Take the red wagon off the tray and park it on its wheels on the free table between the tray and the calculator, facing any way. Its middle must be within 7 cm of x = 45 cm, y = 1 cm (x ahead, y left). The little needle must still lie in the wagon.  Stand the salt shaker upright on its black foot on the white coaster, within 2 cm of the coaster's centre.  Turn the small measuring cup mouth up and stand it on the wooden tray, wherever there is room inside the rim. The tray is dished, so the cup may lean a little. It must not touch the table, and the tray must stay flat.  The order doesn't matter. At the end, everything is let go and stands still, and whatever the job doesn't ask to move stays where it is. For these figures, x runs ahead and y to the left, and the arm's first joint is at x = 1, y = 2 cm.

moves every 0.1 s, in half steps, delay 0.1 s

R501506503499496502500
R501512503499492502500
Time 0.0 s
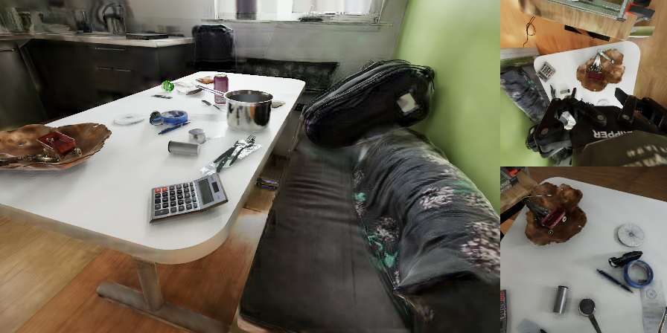C531 R374492367521598503411517543088e337408248

R503526509498480506500
R504538514497468508500
R506554521496458511500
R507564523493450515500
R508572528493446515500
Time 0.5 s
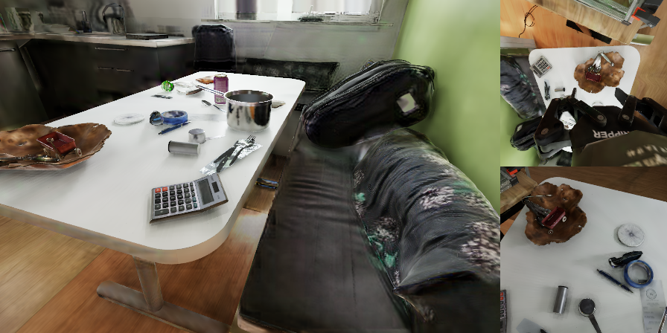C531 R375497368518598505406516529088e340407250

R508574528492444512500
R507576530492442510500
R507576530493440508500
R511574531494440506500
R513574530495440503500
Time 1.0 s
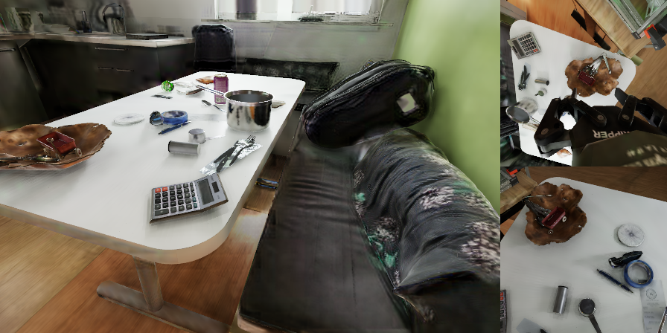C531 R376510372509599505401509494088e348401259

R513574530496440501500
R513576530496440499500
R513576530498440499500
R513576532499440497500
R515578530499440496500
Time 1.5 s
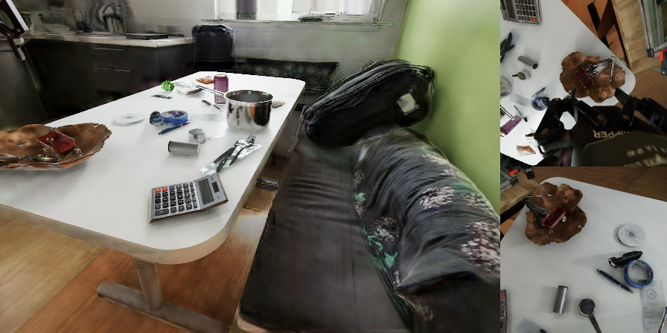C531 R378523376506600506410508458088e355398272

R515578530500440494500
R511556525501458496500
R510552522501462496500
R510544522501462496500
R510542522501462496500
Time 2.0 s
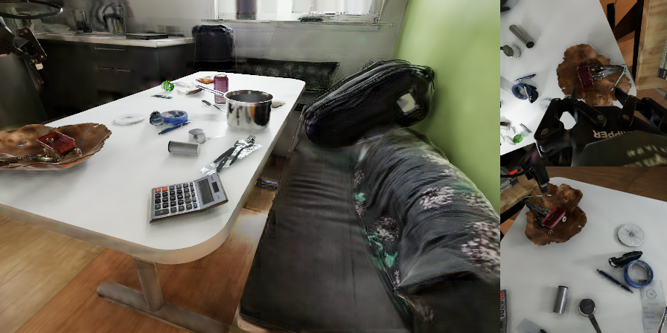C531 R380535380507599508426510433088e360397284

R508532520503472497500
R509528518503476497500
R509524518503478497500
R509522518503480497500
R510522516501482496500
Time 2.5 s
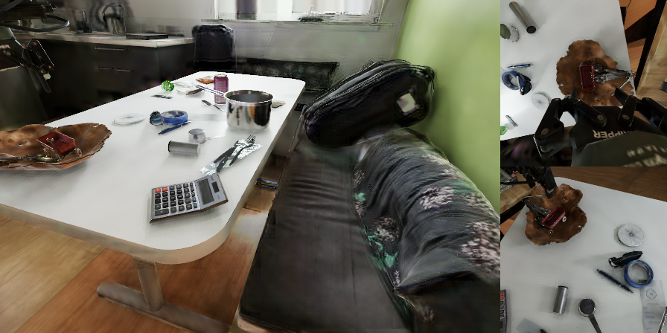C531 R381541381507599510439512421088e362397292

R508520515501482496500
R507520517503482497500
R509520518503482497500
R510516516503486499500
R508510513501492498500
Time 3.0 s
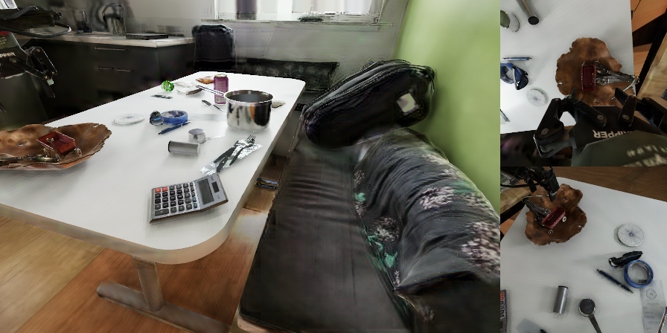C531 R381544382507599511446513417088e364398295

R506504513
R506500515
R506498515
R506498515
R506500515
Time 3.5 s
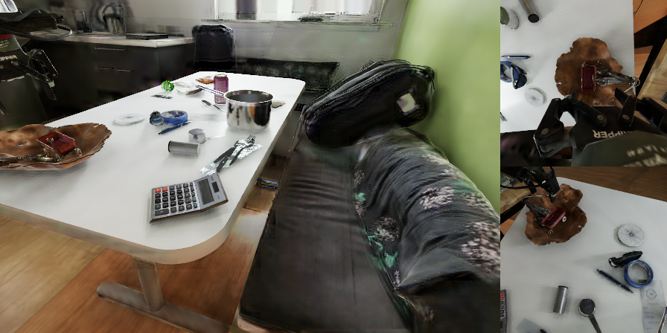C531 R381544383507599511448513415088e364398297

R503502509
R502502507
hold
hold
hold
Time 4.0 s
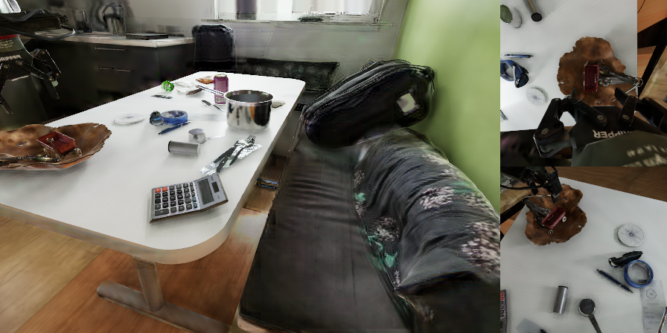C531 R382545384507599511449513415088e365398298

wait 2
R501506498
R500514500
R502534501502500501493
R501552503500500500493
R503572503500502500487
R505586504499502502492
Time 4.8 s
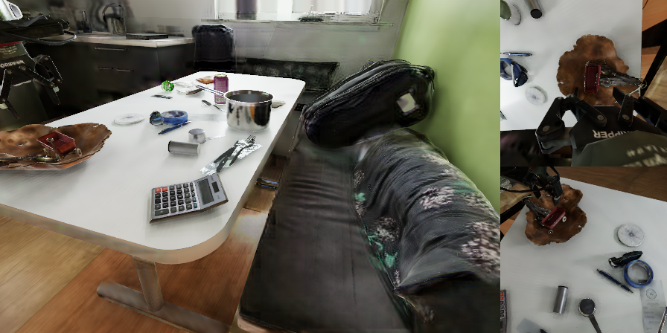C531 R382548385508599512450514414080e366399302

R506584508499504502495
R509580511
R508564513
R504552512
R500538513
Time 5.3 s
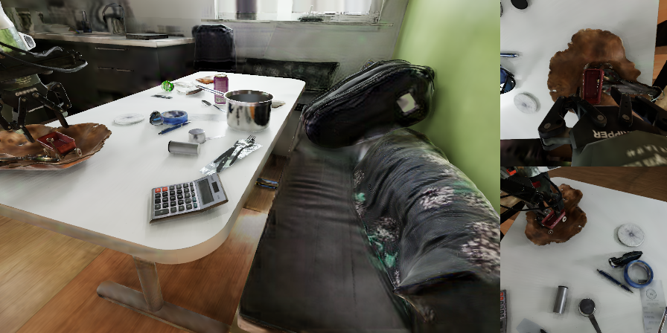C531 R383563385507599512450514414073e370405317

R499528510
R499518508
R500512506
R500506506
R499502504
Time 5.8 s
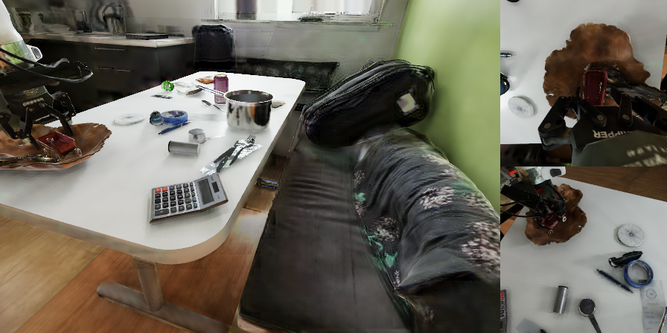C531 R383567386507599511450513414073e371408322

R499500504
hold
R497500503500502500460
R497500501500502500460
R497500501500502500460
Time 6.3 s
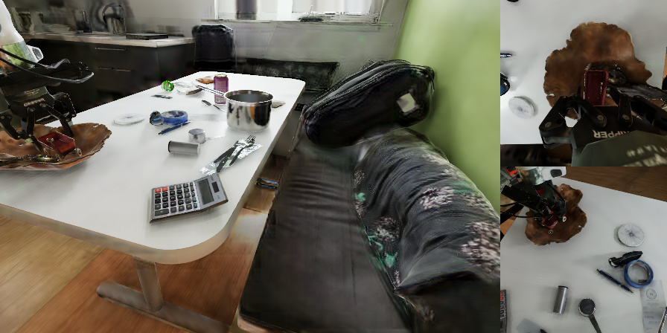C531 R383567386507599512449514415060e371408323

R500500500500500500460
R500500500500500500460
R501500498500500500460
R501500498500500500460
R501500498500500500460
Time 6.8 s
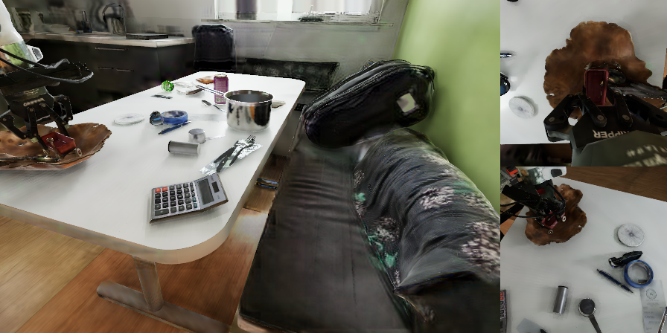C531 R383567386507599512449514415050e371408323

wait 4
R501494498
R500486500
R504468499500502500490
R507448498499504502490
R519428494497510501490
R532412487496516501490
R549410480493520502490
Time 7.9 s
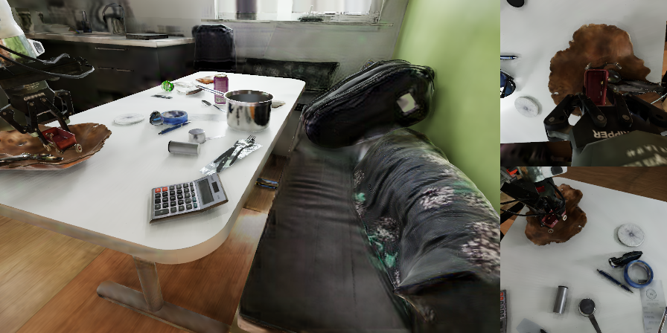C531 R384563388507599512446514417050e372406319

R558414473493524502490
R567426470492526504490
R572440467494528506490
R576454468494528506490
R579466471494528506490
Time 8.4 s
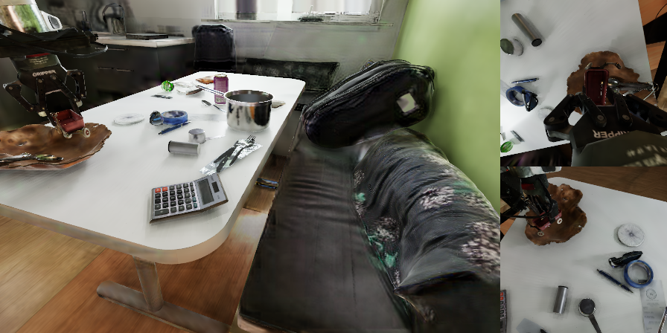C531 R397551385508599508432511428050e371401307

R582478475493528508490
R582486476493530508490
R581498478494530511490
R580508480494530511490
R577524483494530511490
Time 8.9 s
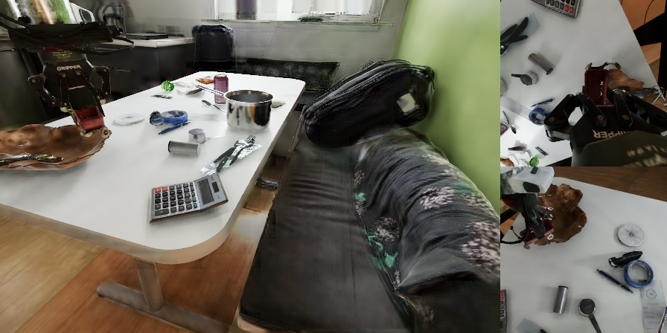C531 R414548380507600504418508443050e374401306

R574536487494528511490
R566550490494528511490
R559558494496528513490
R538546500497520509490
R526548504497516508490
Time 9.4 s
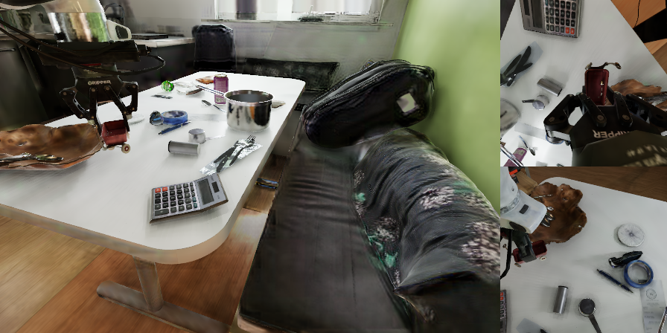C531 R429556376503600500408503461050e381405312

R516546508500512506490
R511542510502512507490
R509540509502510507490
R507536511503508505490
R503530511503504505490
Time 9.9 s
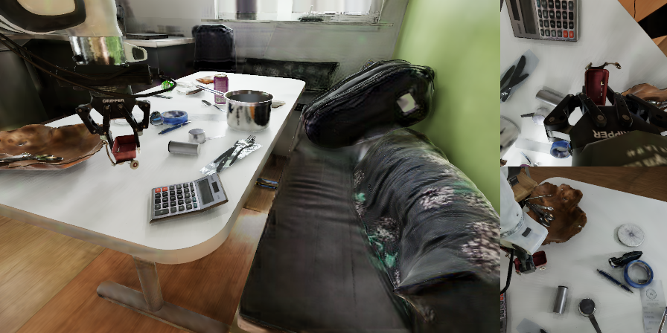C531 R432563375502600498406501466050e386409318

R498524512503504503490
R496516513
R496514513503502503490
R494512513503502505490
R494512513504502506490
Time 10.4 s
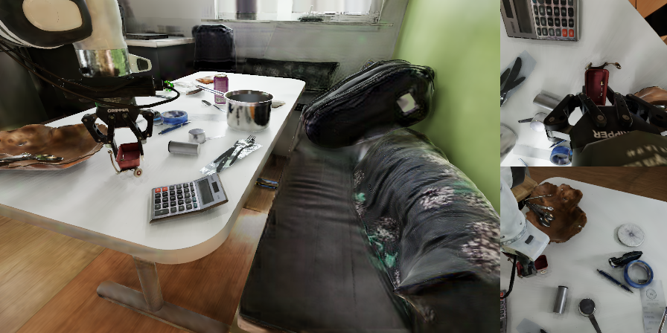C531 R433568375502600498406501466050e388412322

R494512513505502504490
R494510513505502504490
R494506511
R492502510
R494498511
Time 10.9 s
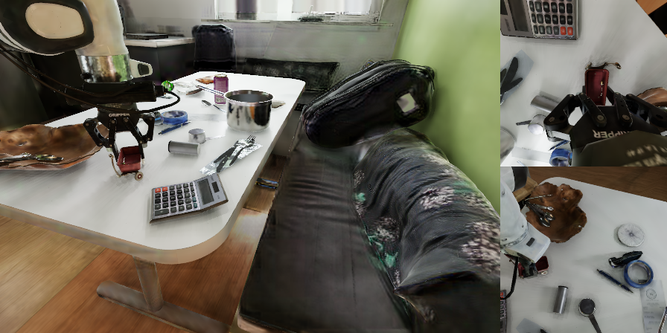C531 R433570375502600498406501467050e389413323

R494498511
R495498509503500503534
R498500506501498503534
R499500502499498502534
R498500499499498502525
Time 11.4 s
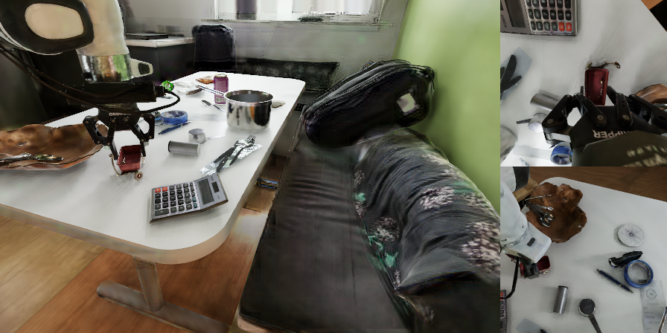C531 R432570377500600500405500468062e390413323

R499500497499500502517
R497500497499500502508
hold
hold
hold
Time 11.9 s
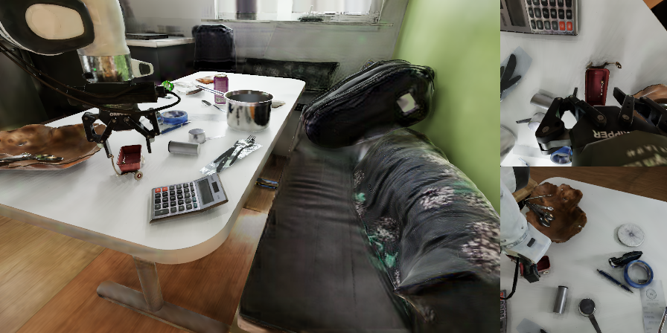C531 R432570377500600500405500467083e390413323

hold
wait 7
R500490500
R500484500
R502466501498502499500
R504450501
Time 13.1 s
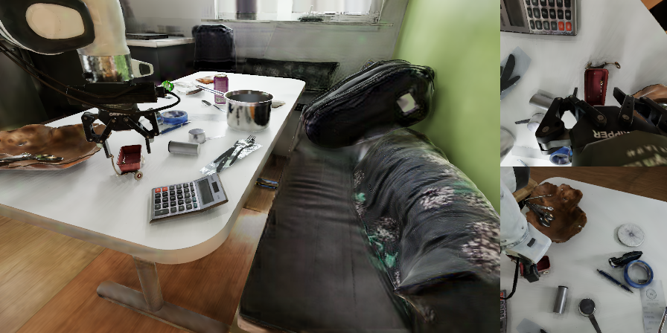C531 R432570377499600500405499467083e389413322

R509442503497512497500
R514440503493522496500
R522454505489534494500
R527470509485542493500
R532484513483548494500
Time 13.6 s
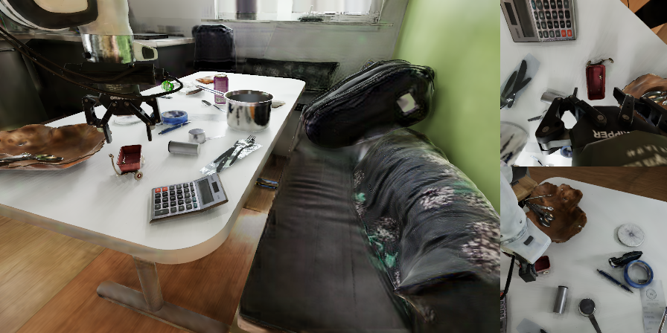C531 R434561378498600497402498481083e387410320

R535494514481550494500
R541502516480552496495
R545510517478554495495
R549514518478554495500
R548514520478554497500
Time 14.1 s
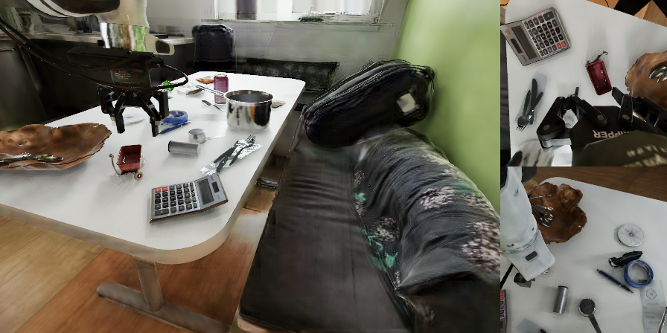C531 R438558381495599489401496510078e387412322

R548514520478554497500
R547512524479556499500
R546512526480556502500
R544512525480556502500
R546514526480556504500
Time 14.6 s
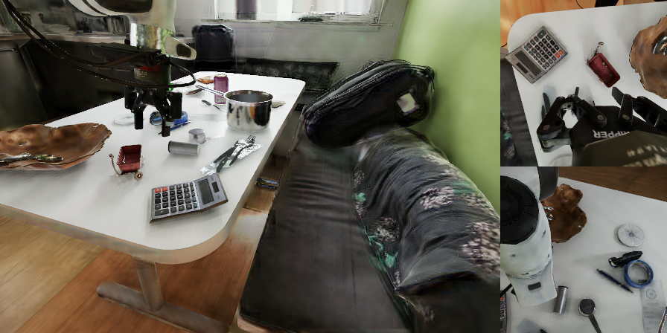C531 R445558384486597480411496546078e391419329

R546514526480556504500
R549514525482558504500
R549514525483558507500
R549514523483558507500
R551514523483558507500
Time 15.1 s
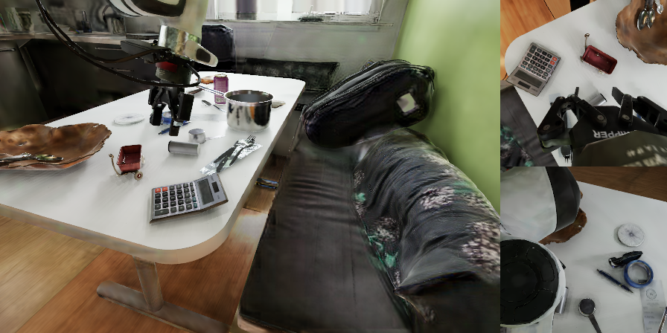C531 R451558388472594479432496573078e397427334

R551514523482556509500
R549514523484556510500
R549514525484556510500
R549514523486558510500
R549514523486558510500
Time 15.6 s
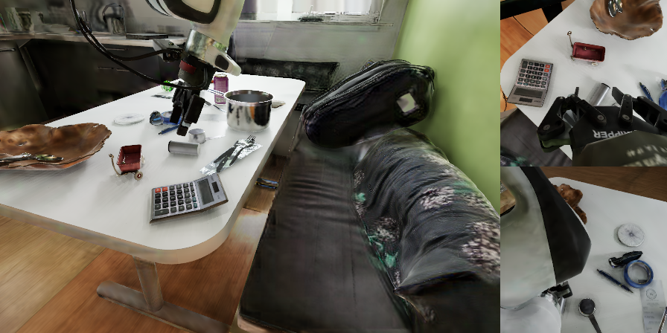C531 R457558392458590485458496590078e405435336

R549512523487558513500
R539512517487542508500
R535514516489538507500
R530514516489536507500
R526512517489536507500
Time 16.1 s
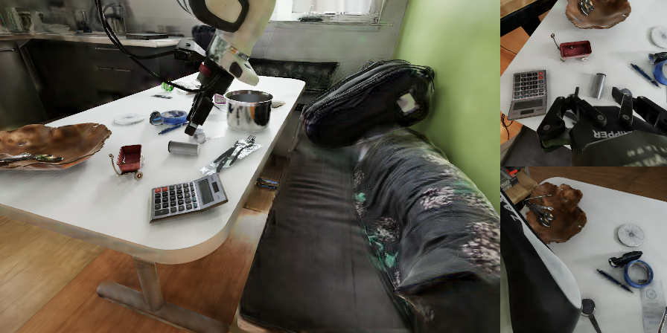C531 R463558395448585497487496599078e412443336

R522512511490526505500
R522512509491526503500
R522512509492526506500
R520512511492528506500
R521512507492526506500
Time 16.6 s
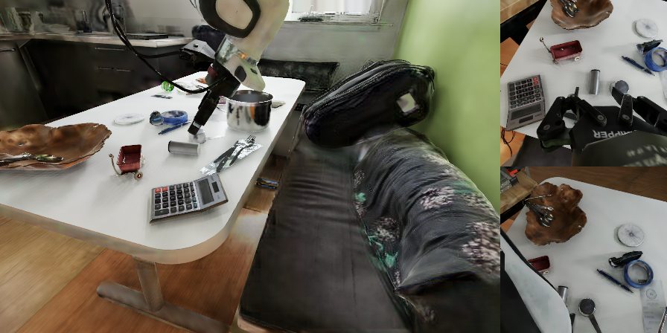C531 R466558397444583504500496600078e415446335

R519512506490524505500
R514512503491518503500
R510512501491512501500
R506512500492508499500
R504512499492508499500
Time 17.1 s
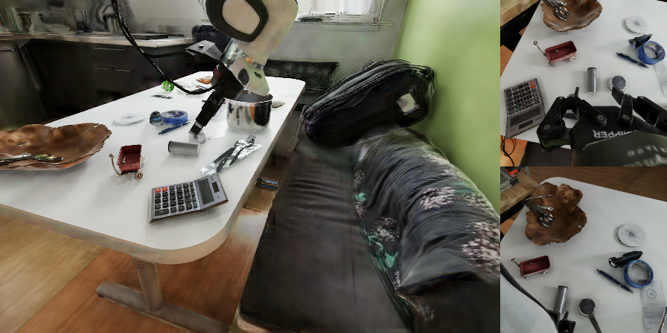C531 R468558398442581508509496599078e417448334

R504510499492506499500
R504510499492506499500
R505508497494502498500
R503506497
R503502497
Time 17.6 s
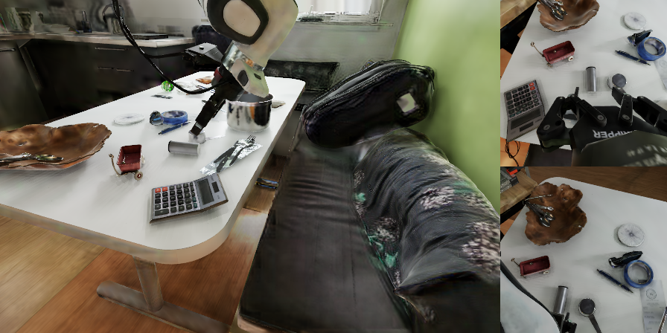C531 R468560399442581508513499599078e418449334

R502500494
R502498494
R500500494
R500500494
R499500496
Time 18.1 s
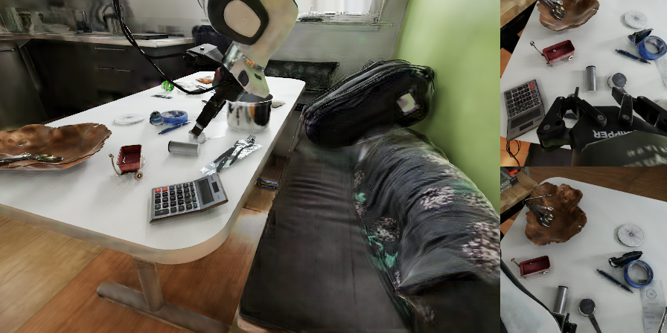C531 R469560398443582508512499599078e418450334

hold
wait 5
R496498499
R491498501
R482508503500500500490
R476518503500502500490
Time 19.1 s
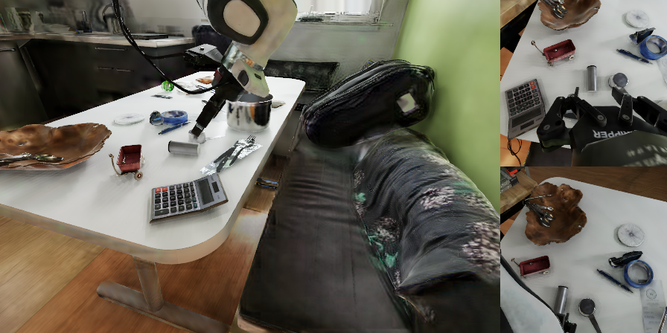C531 R468560398443582507512500599077e417450335

R467538504500502500488
R463554504500502500495
R464560507
R466562508
R472554510504504499500
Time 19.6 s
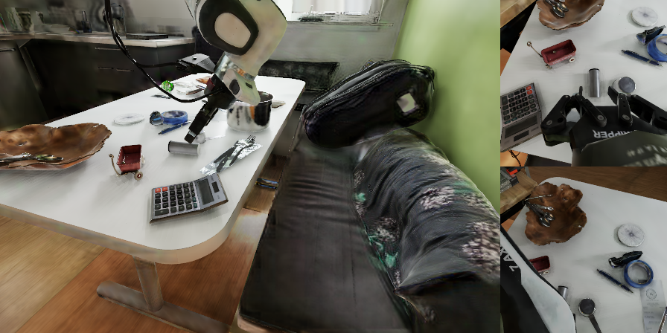C531 R463566398442582504511503599063e416450336

R475546511507504498500
R482534511507504498500
R484528511509504499500
R487520513508504501500
R489518513508504501500
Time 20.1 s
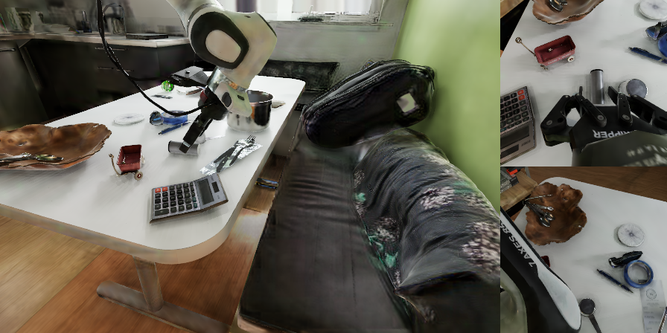C531 R459572398443582503511504599063e415451338

R494514513508504501500
R496512513509504499500
R496512513509504499500
R496512513509504499500
R494508511508502501460
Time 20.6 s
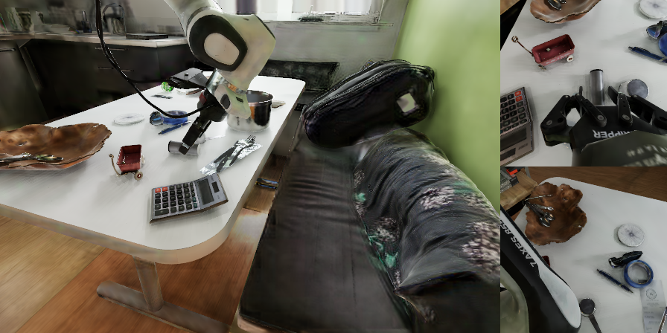C531 R459574399443582505512502599063e415452338

R496504505506502502460
R499500504504502501460
R500498500502500501460
R500496500500500500460
R500496500500500500468
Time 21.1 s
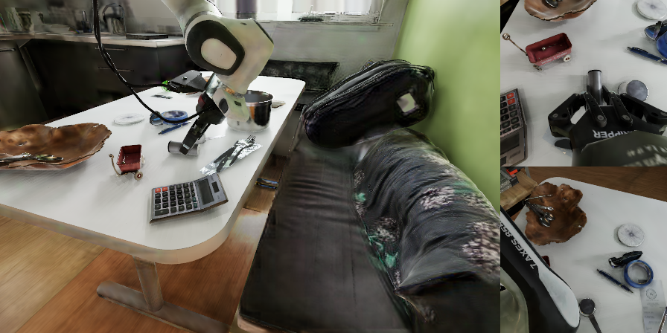C531 R458575400443582507512500599032e415452338

R500496500500500500469
R500496500500500500469
R500496500
R501496498
R501496498
R501496498
R501490498
R499482497
R491470503497498495490
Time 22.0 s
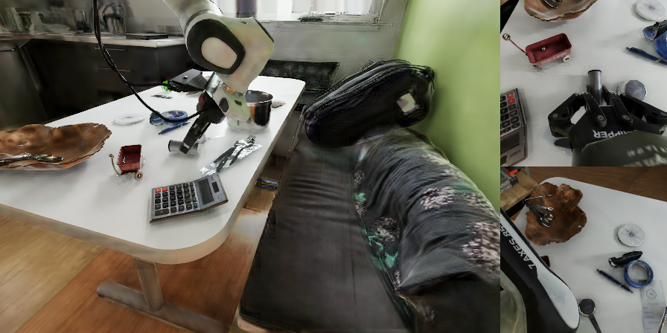C531 R458574400443582508513499599032e415451338

R484460510497496491490
R468452521496490480490
R454450529493486470490
R439456537492484461490
R432460541490482454490
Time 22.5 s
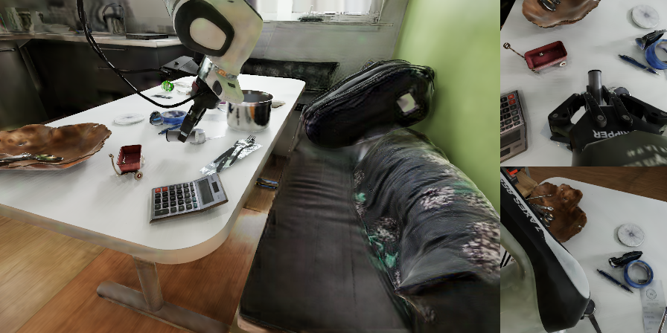C531 R454566407452588507507496600032e407442339

R430466540491482451490
R431468536491482451490
R436470535494484449490
R440472535496484450490
R444472536499484451490
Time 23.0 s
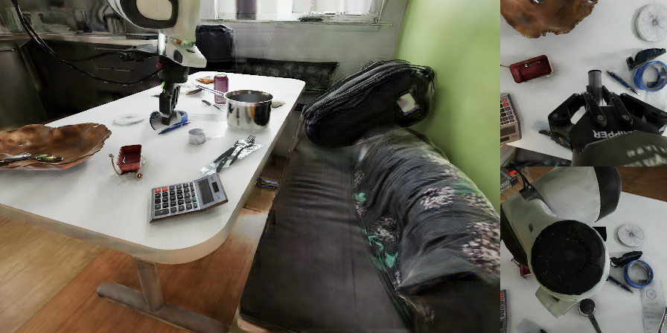C531 R441561418477597501495498600032e391431342

R445472539499484451490
R446474543502484450490
R447474546504484451490
R446476549506482449490
R445476551506482449490
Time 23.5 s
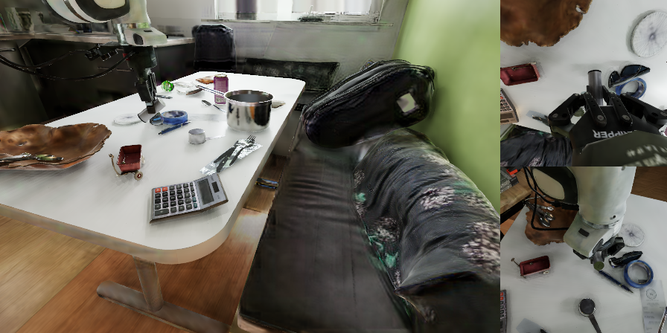C531 R428557428507600503482498598032e375425343

R446478556508482450490
R447478558510484451490
R449482563512484451490
R454486569514482450490
R455492573517482449490
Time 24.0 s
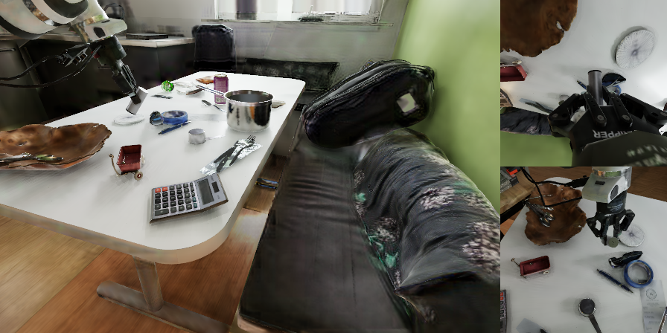C531 R413553439536593513469499595032e354426344

R455496580518482447490
R453498584520480447490
R452500587520480447490
R471496575516484457490
R477498577516484459490
